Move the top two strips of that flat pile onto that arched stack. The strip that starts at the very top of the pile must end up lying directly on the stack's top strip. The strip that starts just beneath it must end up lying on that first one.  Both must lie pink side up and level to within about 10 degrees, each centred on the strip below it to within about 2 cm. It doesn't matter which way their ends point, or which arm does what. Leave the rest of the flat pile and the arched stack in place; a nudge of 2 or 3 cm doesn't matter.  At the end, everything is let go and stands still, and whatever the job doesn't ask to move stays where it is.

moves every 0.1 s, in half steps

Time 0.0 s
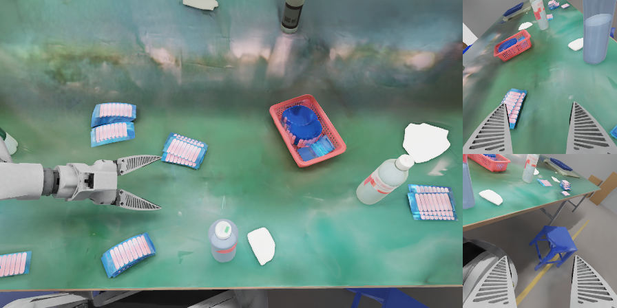C563 R504688210571562532563462432119e422654113 L456690327571565525501535406119e324632343

L509494504499500502460
L520490508497500501460
L528484511497500501465
L527484507497500501490e527452517
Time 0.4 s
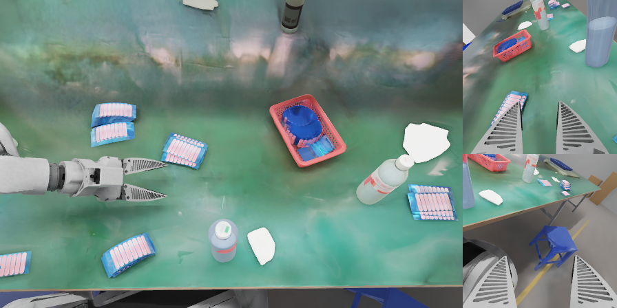C563 R504688210571562532563462432119e422654113 L460687328571566524500534406067e328628346

L527484509497498501500e525454514
L520500504494500504500
L525494508
L529490509497500503500
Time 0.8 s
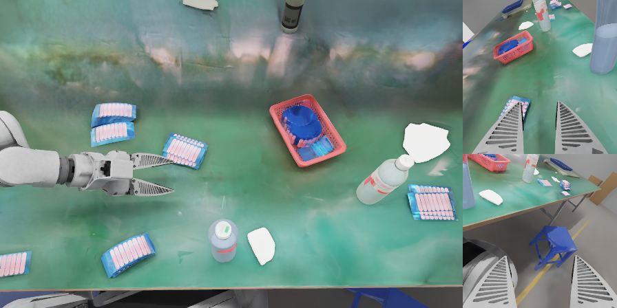C563 R504688210571562532563462432119e422654113 L464686330569568523500531405065e334622348

L529488507494500504500e534466512
L531486508
L525498503494500504500
L526494504494500504500
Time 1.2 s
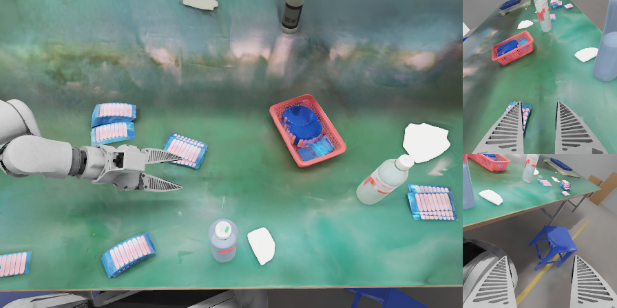C563 R504688210571562532563462432119e422654113 L470684332568571520500528404065e340617351

L525490508
L526492506497502503500
L526494506495502507500
L519494506
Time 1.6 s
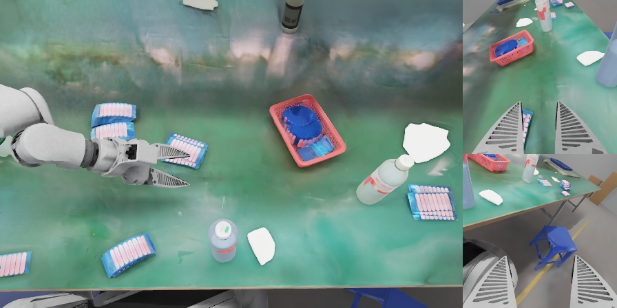C563 R504688210571562532563462432119e422654113 L474683333566573518499526403065e345613352

L512496503
L507498499
L508498501497502501500
L509496504
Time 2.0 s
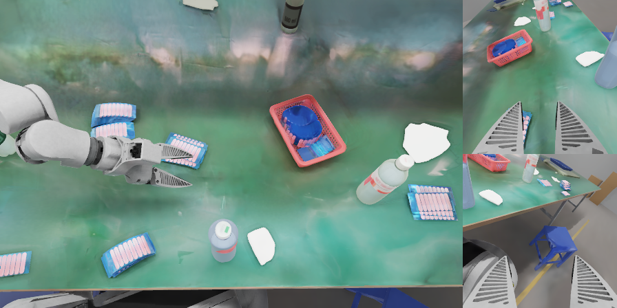C563 R504688210571562532563462432119e422654113 L476683333565574516497524403065e347613352

L513492510499500502500
L516490509
L527474509500500500500
L533462513503500499500e537512515
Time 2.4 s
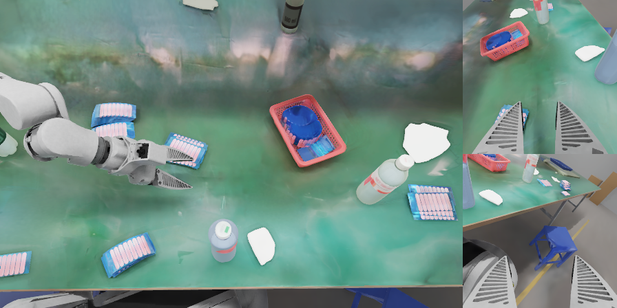C563 R504688210571562532563462432119e422654113 L476688333561578514496521402065e351616354

L540456518503502499500e541504516
L542454519501502498500e542496514
L545452522501502498500e542488514
L544452524503502499500
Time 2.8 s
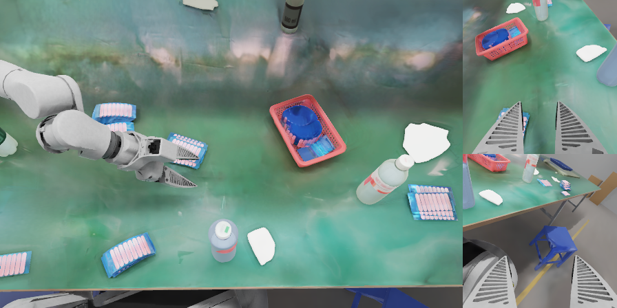C563 R504688210571562532563462432119e422654113 L479688334557581512494519402065e359617357

L543452528502504501500
L545454527499506502500
L541454527500504500500
L531466519499504502500e539494509
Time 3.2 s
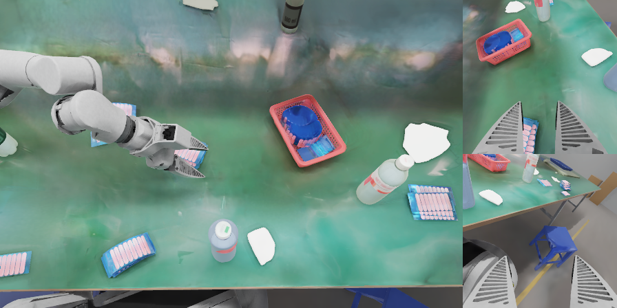C563 R504688210571562532563462432119e422654113 L484685339554584510490518402065e368618360

L512484518500504506500e526482506
L510474523500504504500
L504484521498504506500
L501494518497504507500
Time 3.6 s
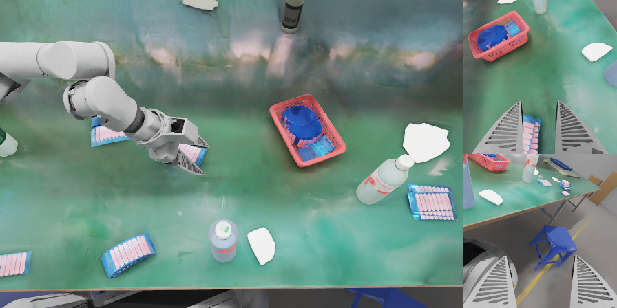C563 R504688210571562532563462432119e422654113 L484686341547588506485515402065e373614361

L499482530501504509500
L499468536503504508500
L501458541503506508500e503402488
L505456536502504505500e499416487
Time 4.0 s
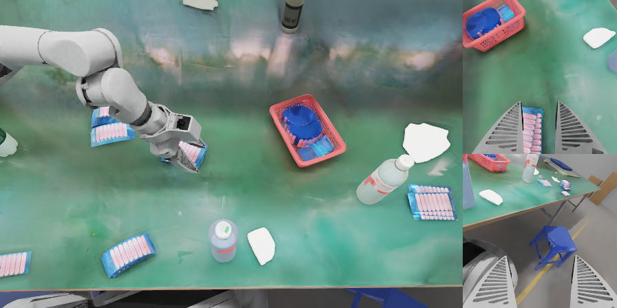C563 R504688210571562532563462432119e422654113 L481690344538592504480512403065e375602360

L500456537501506507500e505412483
L500458537503506508500e509412478
L501458535503506508500e514420475
L513456527504506501500
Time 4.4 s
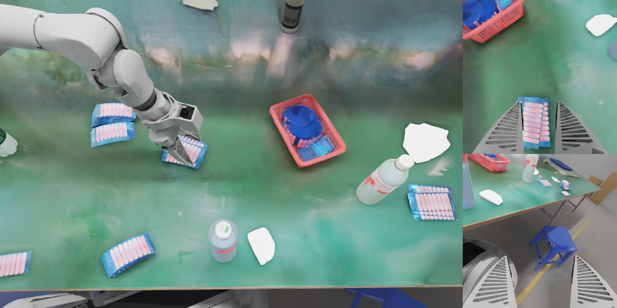C563 R504688210571562532563462432119e422654113 L478687350530595502475510404065e378588356

L505476519502506505500
L484504517500506515500
L481506520502506516500
L486502518503504514500
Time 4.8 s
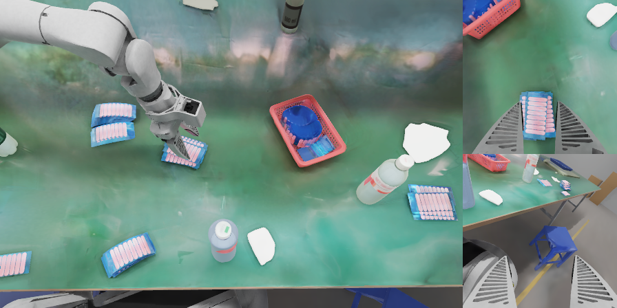C563 R504688210571562532563462432119e422654113 L475688353521598501470508405065e383582354

L487508516501504513500
L486512518501506513500
L483518515500506515500e536464474
L487518512501506513500e540460469
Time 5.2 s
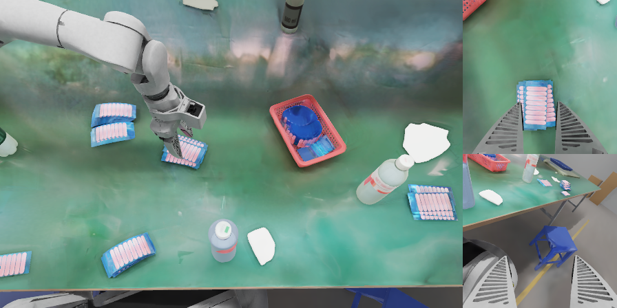C563 R504688210571562532563462432119e422654113 L470693356509600500466503406065e389578351

L502498516503506508500
L502506512502504505500
L499514508500502504500
L496518505500502506500e525482480
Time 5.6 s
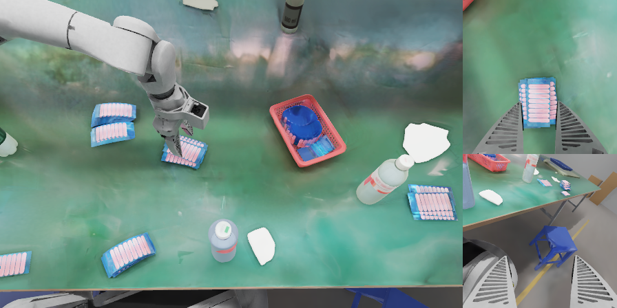C563 R504688210571562532563462432119e422654113 L469695358504600501464502407065e394575347

L498516506e527476474
L507504503502502501500
L505504504502502501500
L499510502
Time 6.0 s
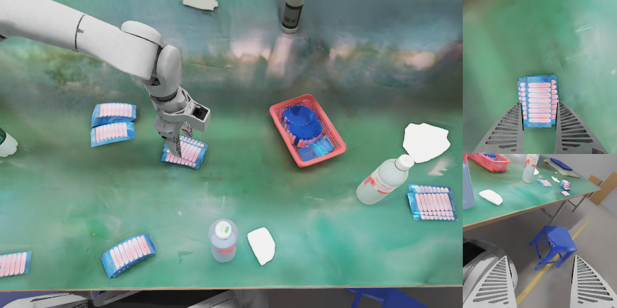C563 R504688210571562532563462432119e422654113 L469697359502600501463502407065e398572344

L499512504499502504500e520488482
L499510504e523484479
L507500503
L504502501502500501500
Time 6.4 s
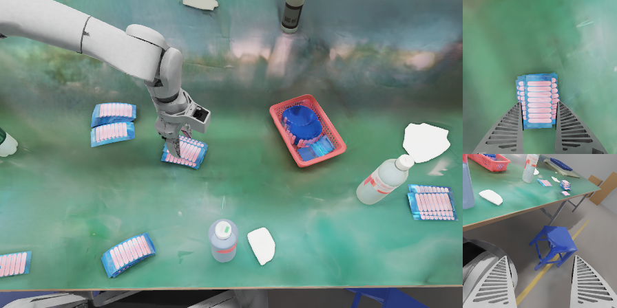C563 R504688210571562532563462432119e422654113 L468699359500600501462501407065e400570342

L502506501
L500506500
L500506500
L502506501e508494490
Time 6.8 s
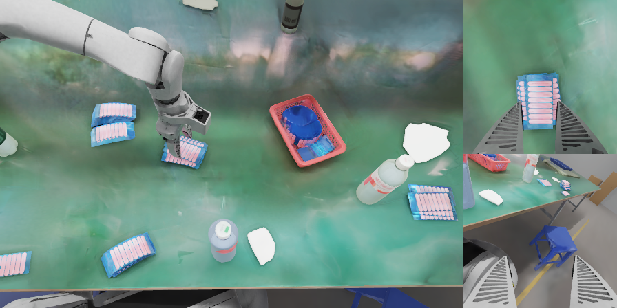C563 R504688210571562532563462432119e422654113 L467701359499600501462501407065e402571342

L500504500e508494490
L506500502
L504502500
L503504499
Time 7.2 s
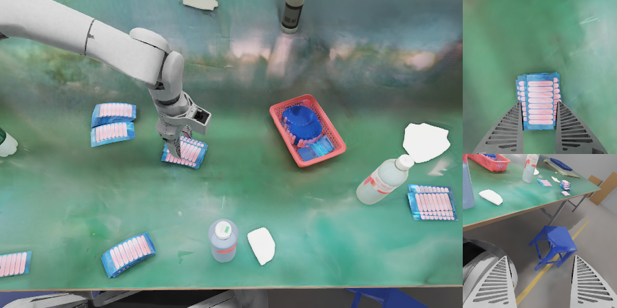C563 R504688210571562532563462432119e422654113 L468701360499600502462501407065e402570341

L501506498
L501506498
L501506498
L501508498
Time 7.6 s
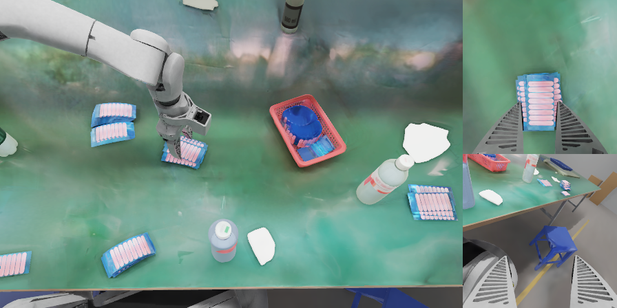C563 R504688210571562532563462432119e422654113 L468702360499600502462502407065e403570341

L501508498
L501504496
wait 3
L501502498
L501504498498500499500
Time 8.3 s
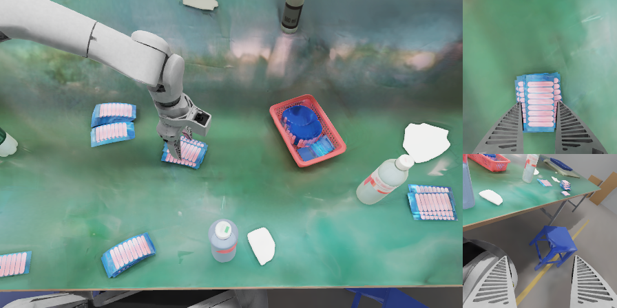C563 R504688210571562532563462432119e422654113 L468703360499600502462501407065e403571341

L501506498
L500506500497500501500
L499506502
L500506504
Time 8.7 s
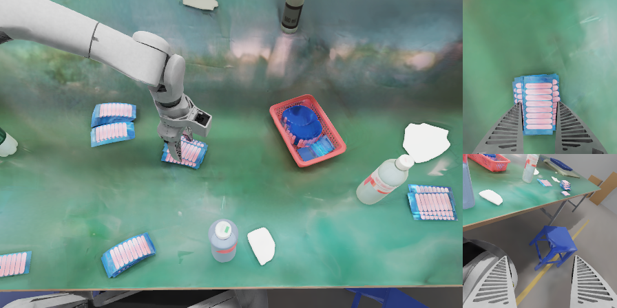C563 R504688210571562532563462432119e422654113 L468704359499600500463499407065e403572342

L499504504
L500502504
L501502503
hold
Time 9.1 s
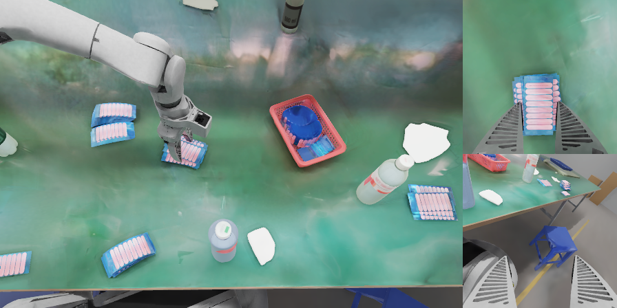C563 R504688210571562532563462432119e422654113 L468705359499600500462499407065e404572342

hold
hold
hold
L501500503500500500482
L501500503500500500482
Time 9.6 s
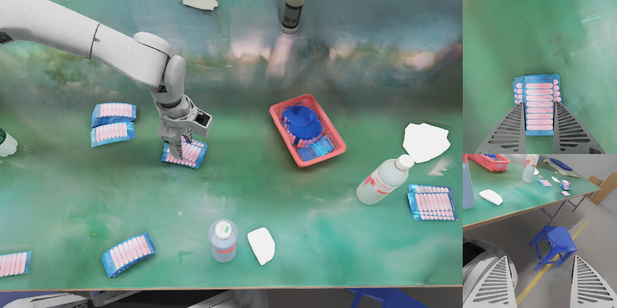C563 R504688210571562532563462432119e422654113 L468705359499600500463500407053e404572342

L499500502500502500492
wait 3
L498500499500500500506
hold
L498488499
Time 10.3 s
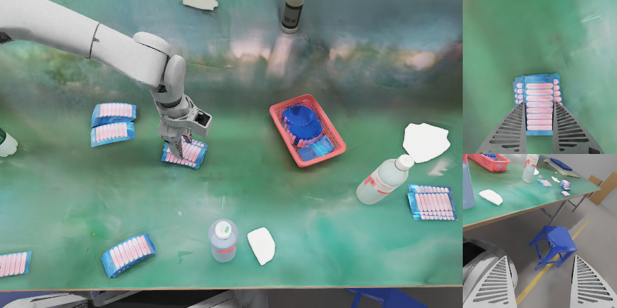C563 R504688210571562532563462432119e422654113 L468704359499600500462500408051e403571342

L499474497
L488456476
L478446452
L471436426500502500500
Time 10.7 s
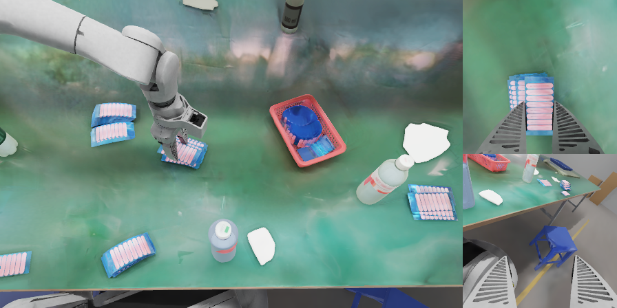C563 R504688210571562532563462432119e422654113 L465696352499600500462500408051e399567340

L466432418
L468440425500504500500
L471450437e473454461
L484472465e487468467
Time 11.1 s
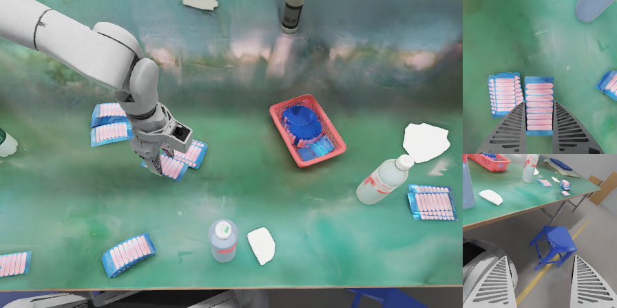C563 R504688210571562532563462432119e422654113 L459686338498600499460499408051e392560335

L502486494
hold
hold
hold
L500500489e501498496
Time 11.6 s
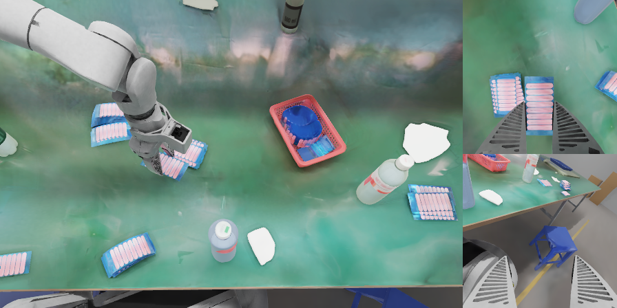C563 R504688210571562532563462432119e422654113 L459685337499600500460499408051e392558333

L505500465498506499500e503492488
L509500435497512497500e504484478
L506502405495514496500e503476467
L498504385495516496500e504470458
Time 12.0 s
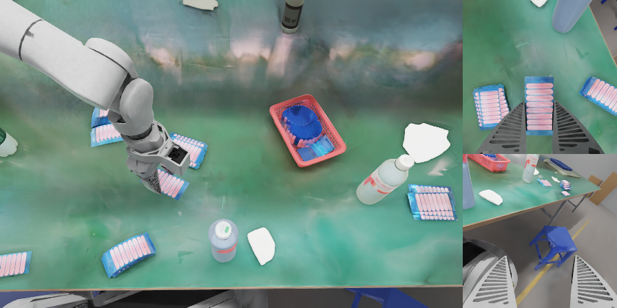C563 R504688210571562532563462432119e422654113 L460685322501600496453497412051e393554328

L490508375495516496500e503468449
L475512374495512496500e501466444
L461518381499506497500e500468440
L449522396e501470438
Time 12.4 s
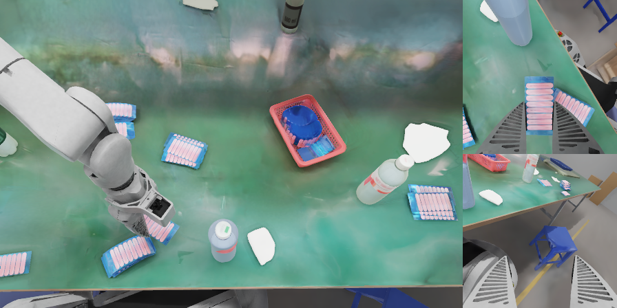C563 R504688210571562532563462432119e422654113 L454689296503600493448495414051e393548318

L440526418503498503500e501474438
L436528438507494505500e502478441
L438528460509492504500e500482446
L444524478509492504500e497486454
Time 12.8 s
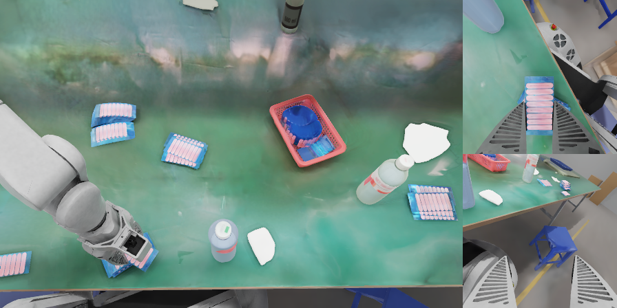C563 R504688210571562532563462432119e422654113 L441694284500600497453497412051e393544307

L459518490507492503500e497490464
L475510499506496502500e500494478
L489504500e499498491
hold
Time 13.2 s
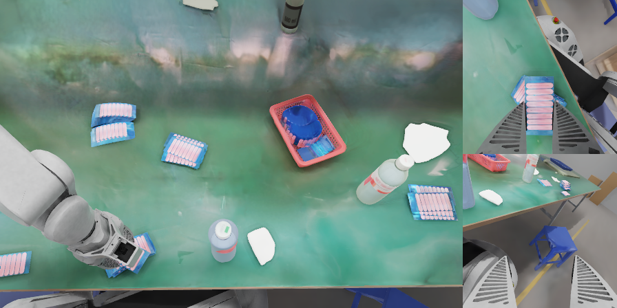C563 R504688210571562532563462432119e422654113 L437696283499600500456499410051e393543303

hold
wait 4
L500504500
L500506500
L500506500
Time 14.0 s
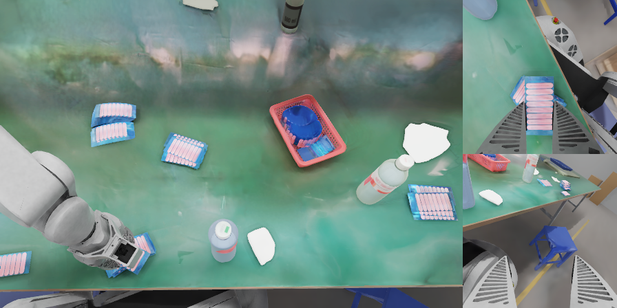C563 R504688210571562532563462432119e422654113 L437697283499600500455499410051e394543303

L499506502
hold
hold
L501500503500500500515
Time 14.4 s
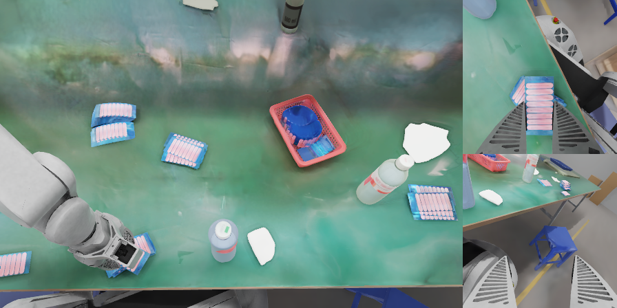C563 R504688210571562532563462432119e422654113 L437697283499600500456499410053e394543303

L501500503500500500515
L501500503500500500510
hold
hold
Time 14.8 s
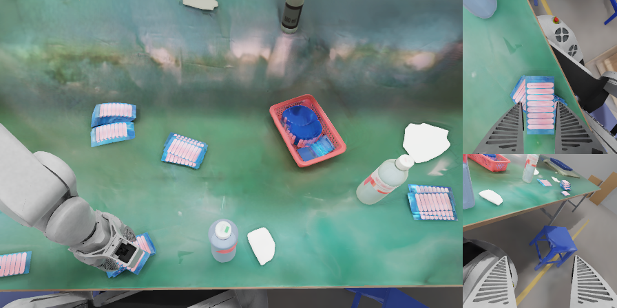C563 R504688210571562532563462432119e422654113 L437697283499600500456499410063e394543303

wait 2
L500488500
L500476500
L510464517e469490496
L518460531e467494506
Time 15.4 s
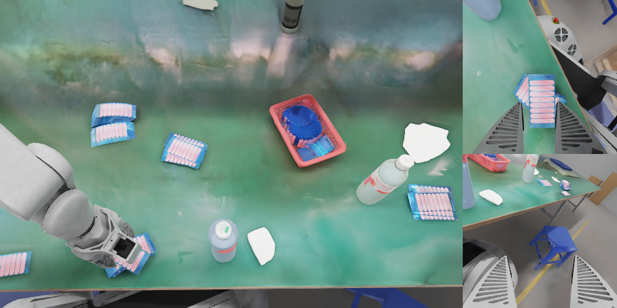C563 R504688210571562532563462432119e422654113 L437692285498600500455499410063e391543303

L516474524
L507490505
hold
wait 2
L506498502e498500499
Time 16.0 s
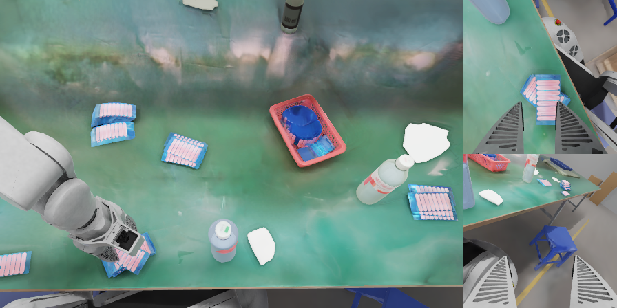C563 R504688210571562532563462432119e422654113 L438690287498600500456499410063e389542304

L522496504497500497500e503502508
L544496509496502494500e512508520
L563496514492504493500e520514532
L574496525490506494500e527520541
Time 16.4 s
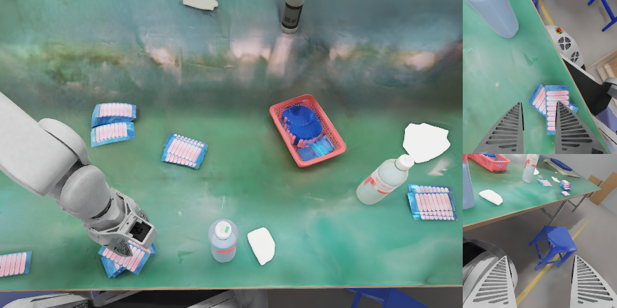C563 R504688210571562532563462432119e422654113 L448689290503600496453498412063e391544308

L582496542490504494500e530524549
L584500559492502493500e532530554
L581506578494500493500e531536558
L574514596e533540558
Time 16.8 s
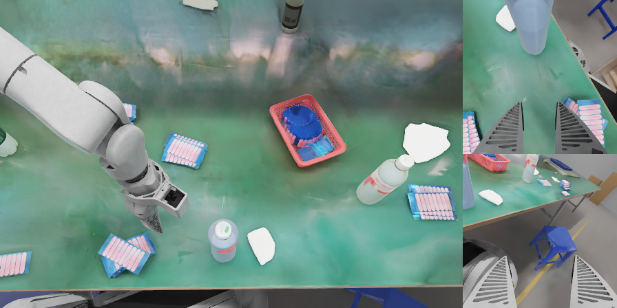C563 R504688210571562532563462432119e422654113 L466689305508599492451497413063e397550319

L560522614498496499500e533544558
L541530628501492503500e529548557
L523536636503490503500e523548555
L505540638506488507500e520548551
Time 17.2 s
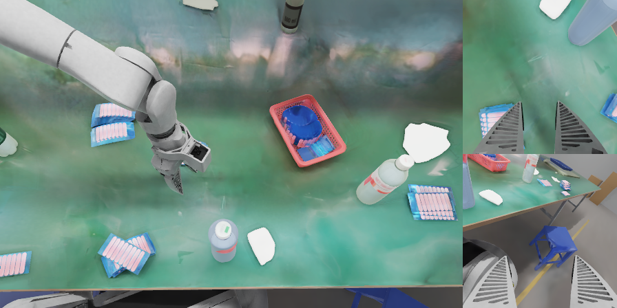C563 R504688210571562532563462432119e422654113 L473695333507600495454499411063e402559329

L490540632505488509500e517546543
L480538619505488509500e513542538
L475534600505490509500e510534530
L476526572504492506500e506526522
